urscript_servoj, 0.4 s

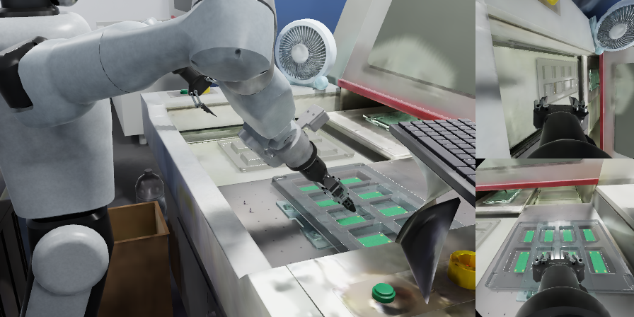R joints -126 -44 74 112 133 3 42, 580 -180 87, 67 5 -74, 3 -100 -4, 40. L joints 67 -26 -51 -128 -155 -20 -74, 463 350 182, 67 -6 -74, 73 -8 67, 71. Camera 67 -944 555, 30 88 -37, 95 -33 -1
servoj([-2.2023, -0.7728, 1.2901, 1.9547, 2.3235, 0.0600, 0.7354]) # right
rq_move(155) # right
servoj([1.1619, -0.4617, -0.8898, -2.2286, -2.7098, -0.3491, -1.2912]) # left
rq_move(76) # left

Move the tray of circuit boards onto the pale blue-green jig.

servoj([-2.1093, -0.7220, 1.3028, 2.0303, 2.3607, 0.0082, 0.7812]) # right
rq_move(153) # right
servoj([1.1634, -0.4623, -0.8907, -2.2304, -2.7120, -0.3484, -1.2945]) # left
rq_move(77) # left
